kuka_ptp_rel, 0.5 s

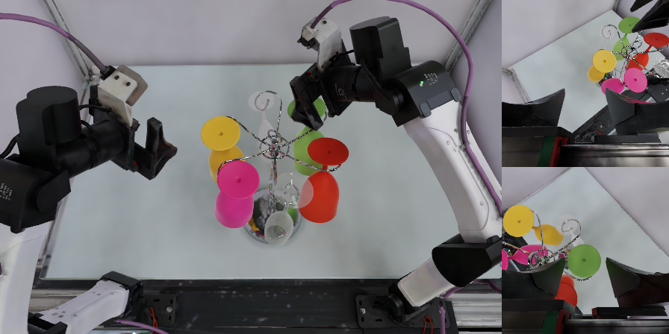R joints 29 89 112 -61 -17 -12, 317 -84 359, 53 62 -58, 76 -65 -1, 84. L joints -18 58 94 -64 16 8, 210 193 395, 73 -52 -44, -58 -82 0, 84. Camera -178 5 941, 51 3 -86, 1 -100 -3

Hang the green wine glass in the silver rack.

R: PTP_REL {A1 -10.54, A2 -7.78, A3 -9.39, A4 11.21, A5 4.83, A6 5.67}
R: GRIP(84.4)
L: GRIP(84.4)
